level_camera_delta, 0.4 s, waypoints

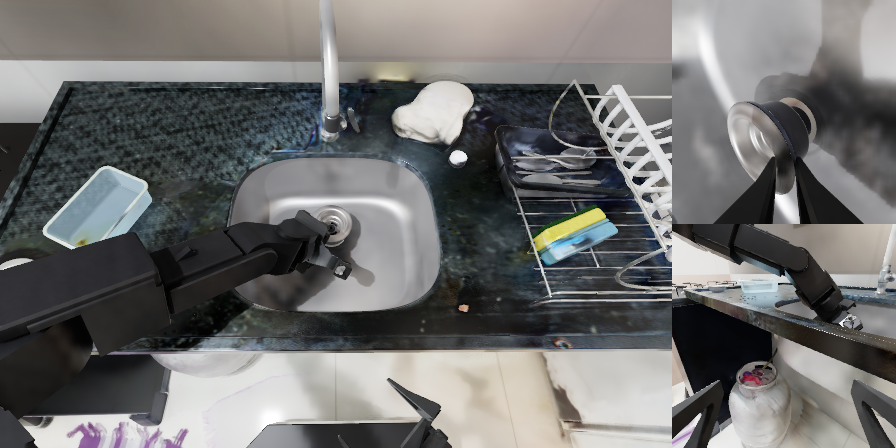R 56 561 -8, -71 -1 71, 71 -1 71, 99. L -23 644 310, 36 78 52, -45 63 -64, 15. Camera 553, 1 89 46, 100 -1 0

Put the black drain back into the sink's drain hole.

R500500500500500500501 L498491510503498498485
